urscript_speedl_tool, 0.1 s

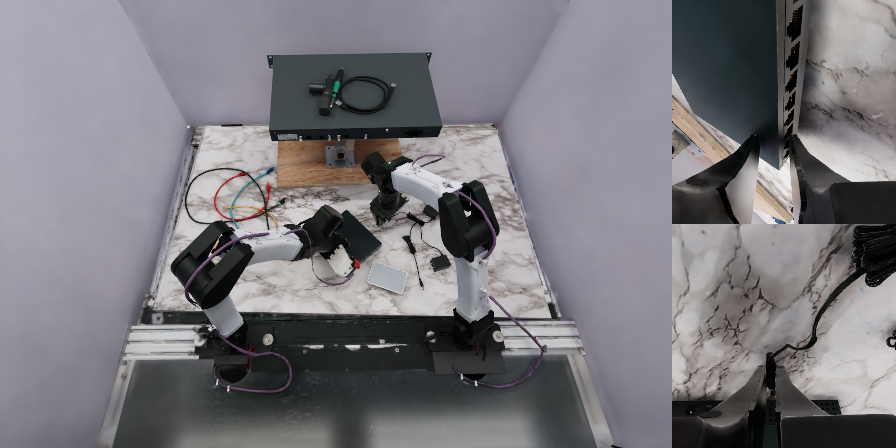R 142 904 523, 16 98 14, 66 0 -75, 7. L -16 903 471, 42 82 39, -61 57 -55, 22. Camera 933, 0 87 49, 100 0 0

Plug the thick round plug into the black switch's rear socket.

speedl(in_tool([-0.009, -0.064, 0.005, 0.00, 0.00, 0.00]), a=5) # right
rq_move(255) # right
speedl(in_tool([0.000, 0.000, 0.000, 0.00, 0.00, 0.00]), a=5) # left
rq_move(192) # left
